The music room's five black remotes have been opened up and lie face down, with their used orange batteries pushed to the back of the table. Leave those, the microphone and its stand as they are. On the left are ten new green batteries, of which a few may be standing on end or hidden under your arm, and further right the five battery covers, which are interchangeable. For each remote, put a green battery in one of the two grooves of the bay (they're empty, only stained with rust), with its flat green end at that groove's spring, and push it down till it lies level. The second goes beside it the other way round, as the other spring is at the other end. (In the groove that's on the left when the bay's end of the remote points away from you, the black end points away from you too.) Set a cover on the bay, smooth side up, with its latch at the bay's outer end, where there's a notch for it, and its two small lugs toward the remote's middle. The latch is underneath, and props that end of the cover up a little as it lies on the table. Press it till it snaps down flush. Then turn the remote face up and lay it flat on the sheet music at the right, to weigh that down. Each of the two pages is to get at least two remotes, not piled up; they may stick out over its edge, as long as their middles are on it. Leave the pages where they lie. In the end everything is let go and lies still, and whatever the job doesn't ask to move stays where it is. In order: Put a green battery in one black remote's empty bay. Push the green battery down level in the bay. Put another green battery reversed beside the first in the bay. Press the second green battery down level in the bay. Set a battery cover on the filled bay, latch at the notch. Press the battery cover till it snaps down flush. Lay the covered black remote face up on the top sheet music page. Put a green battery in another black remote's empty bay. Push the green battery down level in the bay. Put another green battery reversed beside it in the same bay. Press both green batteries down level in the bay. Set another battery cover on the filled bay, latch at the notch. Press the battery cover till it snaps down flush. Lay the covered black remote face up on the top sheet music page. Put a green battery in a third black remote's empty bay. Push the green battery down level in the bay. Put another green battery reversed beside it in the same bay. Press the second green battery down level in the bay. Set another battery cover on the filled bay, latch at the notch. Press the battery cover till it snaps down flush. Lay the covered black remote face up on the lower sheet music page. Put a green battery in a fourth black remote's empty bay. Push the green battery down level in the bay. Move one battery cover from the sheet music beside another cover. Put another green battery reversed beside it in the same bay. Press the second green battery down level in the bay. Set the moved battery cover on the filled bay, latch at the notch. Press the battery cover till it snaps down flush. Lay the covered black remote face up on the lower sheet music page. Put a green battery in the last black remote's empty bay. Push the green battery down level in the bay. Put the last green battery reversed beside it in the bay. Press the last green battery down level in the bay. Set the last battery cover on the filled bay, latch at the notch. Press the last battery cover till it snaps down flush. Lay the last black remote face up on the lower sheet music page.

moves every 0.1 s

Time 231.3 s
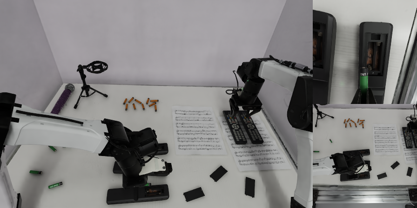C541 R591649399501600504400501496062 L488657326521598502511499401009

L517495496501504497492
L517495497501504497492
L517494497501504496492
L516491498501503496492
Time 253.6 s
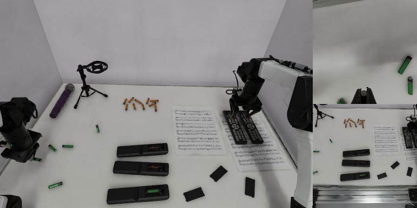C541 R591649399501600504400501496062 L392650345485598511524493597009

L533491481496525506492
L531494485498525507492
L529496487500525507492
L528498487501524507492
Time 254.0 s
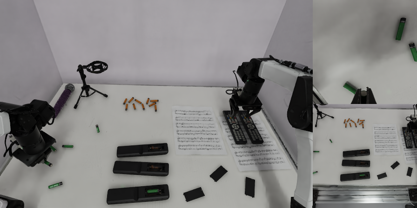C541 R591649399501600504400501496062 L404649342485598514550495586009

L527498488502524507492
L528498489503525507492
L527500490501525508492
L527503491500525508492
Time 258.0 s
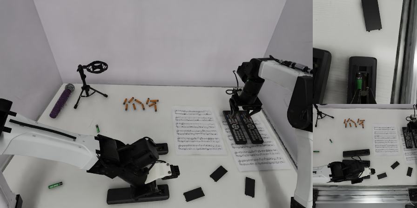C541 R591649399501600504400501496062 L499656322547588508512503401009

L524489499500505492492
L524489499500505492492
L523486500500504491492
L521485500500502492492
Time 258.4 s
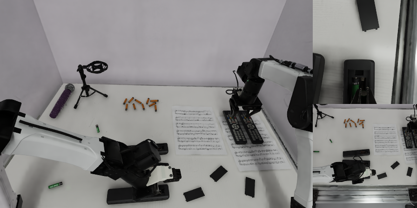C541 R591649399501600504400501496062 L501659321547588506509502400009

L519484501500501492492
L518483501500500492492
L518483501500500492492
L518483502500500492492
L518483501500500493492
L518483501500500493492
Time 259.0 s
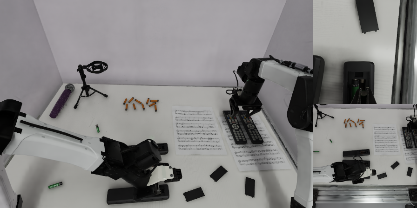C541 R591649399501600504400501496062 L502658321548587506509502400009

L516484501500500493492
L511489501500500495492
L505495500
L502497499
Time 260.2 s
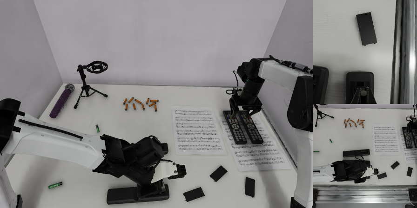C541 R591649399501600504400501496062 L505655321553585506508502400009

L495511500501503504492
L494514500501503505492
L493516500500502505492
L493516501500502505492
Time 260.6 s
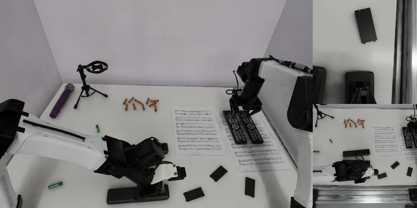C541 R591649399501600504400501496062 L505657321551586505507502400009

L494513501500502505492
L494512501501502504492
L494510501501502504492
L494508501501501503492
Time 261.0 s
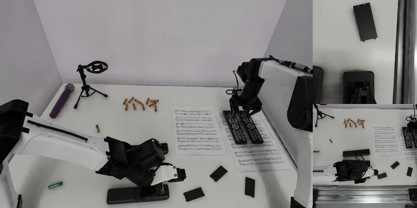C541 R591649399501600504400501496062 L505659321550587505506502400009

L494507501501501503492
L494507501501501503492
L494507501501501503492
L494507501501501503492
L494507501501501503492
L495507501500501503492
L495505501
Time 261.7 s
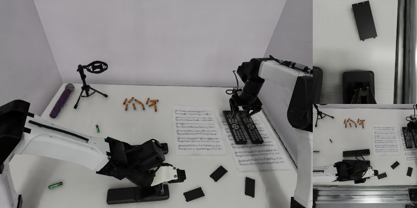C541 R591649399501600504400501496062 L504660321549587504505502400009

L495504501
L496502501
L497501500
L498501500
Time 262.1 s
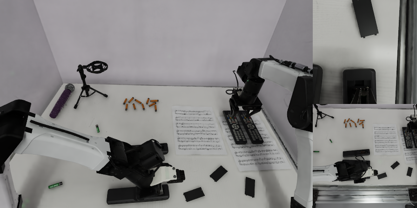C541 R591649399501600504400501496062 L504661322548588504505502400009

hold
hold
L497500500501500501492
L495500500501500502492
L496500501
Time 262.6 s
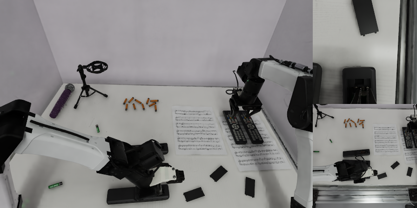C541 R591649399501600504400501496062 L503661321547588504505502400009

L497499501
L498498501
L498498501
L498498501501499500514
L498498501501499500510
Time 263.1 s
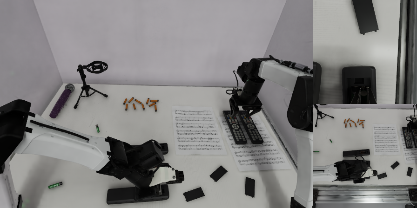C541 R591649399501600504400501496062 L502661321546589504504502400015

L498498501501499500509
L499498500
L500497500
L500497500
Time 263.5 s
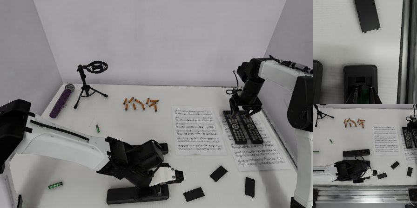C541 R591649399501600504400501496062 L502661322545589505505503400019

L500497499
L502489500501500497500
L504481500502500495500
L504479500502500494500
L504481500501500495500
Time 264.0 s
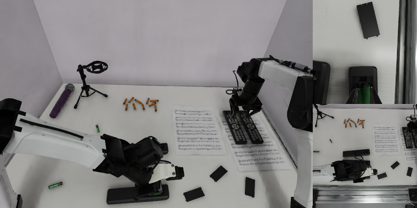C541 R591649399501600504400501496062 L503656322550587507505505400019

L502488499500500497500
L501495499
L501498498494491498500
L501499498488482498500
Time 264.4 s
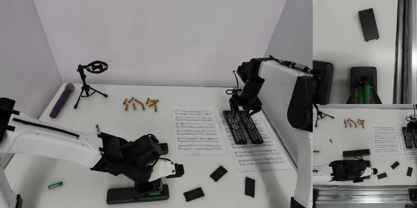C541 R591649399501600504400501496062 L503654323551586507508504400019

L501499499476464496482
L501499499467449495482
L501499498461439494492
L501499498457434493500
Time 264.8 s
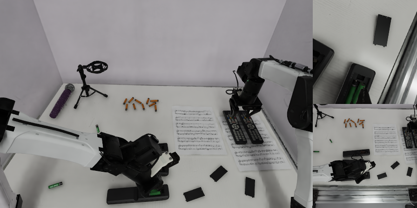C541 R591649399501600504400501496062 L503654323551586507549478416000

L501499498455431493500
L501499498454430493500
L502499498460438494500
L502499498466448494500
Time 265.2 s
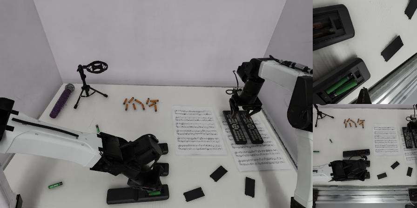C541 R591649399501600504400501496062 L503654323551585507583452472000

L500505498476465498500
L499509498484479500500
L498512498490489501500
L497514498493494503500
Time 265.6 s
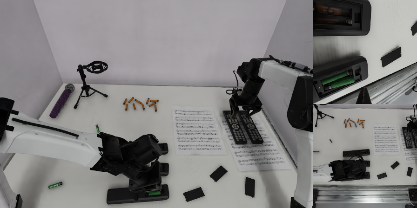C541 R591649399501600504400501496062 L503654323552585507586448499000

L495517499494496504500
L495519499495497505500
L493521499495498506500
L493522499495499506500
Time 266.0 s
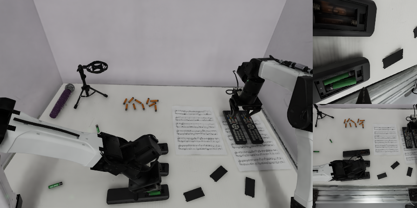C541 R591649399501600504400501496062 L503655323551586506586449502000

L493521499495499506500
L494519499496499505500
L495517498496499504500
L496516497496500504500
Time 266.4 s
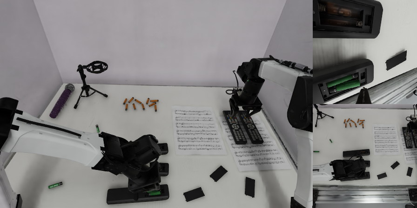C541 R591649399501600504400501496062 L502656323550587506587450503000

L496516497496500504500
L496516497496500504500
L496516497497499504500
L497513498497499503500
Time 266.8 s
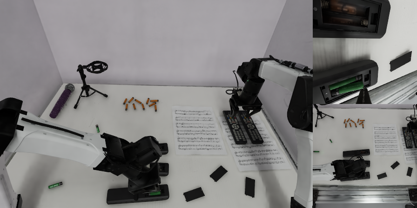C541 R591649399501600504400501496062 L501659323548588504588452504000

L498507498
L499502499
hold
hold
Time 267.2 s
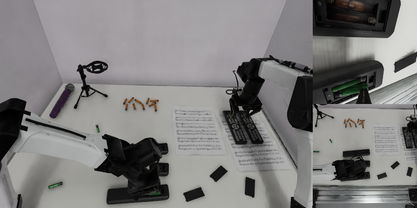C541 R591649399501600504400501496062 L501660323547588503588453505000

L502499500499498498500
L504499499498496496500
L504499499498496496500
L505497501499497496500
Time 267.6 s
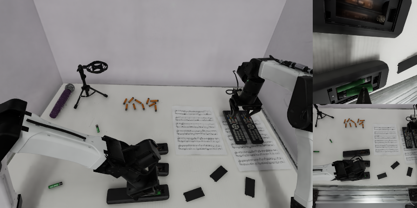C541 R591649399501600504400501496062 L500661322546589502588454509000

L506496501500499497500
L505498501
L504501501500500498500
L504504501500500499500
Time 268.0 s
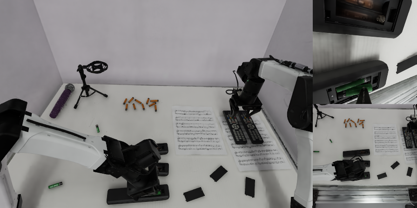C541 R591649399501600504400501496062 L500661322547588502588453510000

L503507500500500500500
L502509500
L501510500500500502500
L500511500
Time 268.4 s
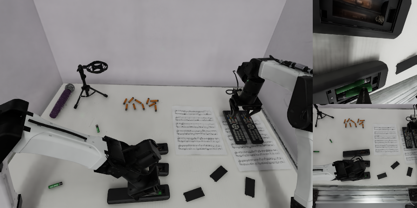C541 R591649399501600504400501496062 L501662322548588502587453510000

L499511500
L499510500
L498510500
L498510500
L498510499
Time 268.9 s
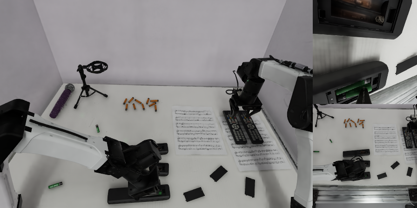C541 R591649399501600504400501496062 L501662322548588502587453510000

L498510499
L498506499
L497506499
L497506499
L497506499
L497506499
L497506499
L497506499
L497506499
L497506499
L497506499
L499496500500500500500
L502486500501500497500
L503476501502500495500
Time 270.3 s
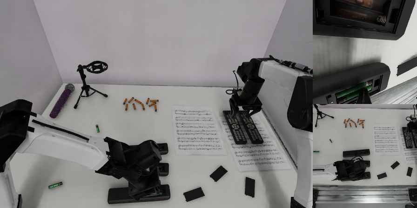C541 R591649399501600504400501496062 L502663322548588502587452510000

L505466502503500492500
L508450503504500490500
L511435504505500488500
L513447505505501492500
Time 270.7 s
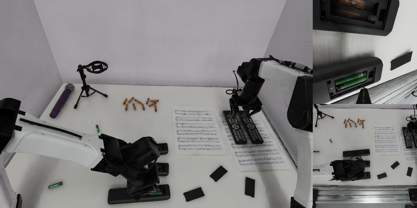C541 R591649399501600504400501496062 L501657322550587503586450510000

L515463506505503496500
L523475509509507501540
L528484511512510506540
L536487514517514508536
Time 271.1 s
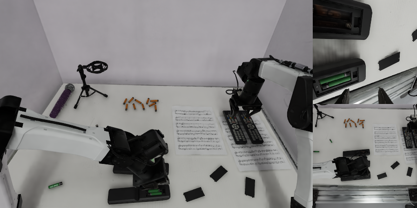C541 R591649399501600504400501496062 L507653325547588505588453505041

L539485515520516508507
L539483513522518508500
L539482513523519507500
L539481514524519507500
